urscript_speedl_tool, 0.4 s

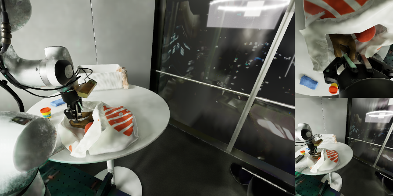R -329 424 577, 6 100 4, 5 4 -100, 44. Camera 488, 3 44 90, 100 -6 0

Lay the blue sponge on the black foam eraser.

speedl(in_tool([-0.020, -0.024, -0.177, 0.00, 0.00, -0.02]), a=5)
rq_move(129)
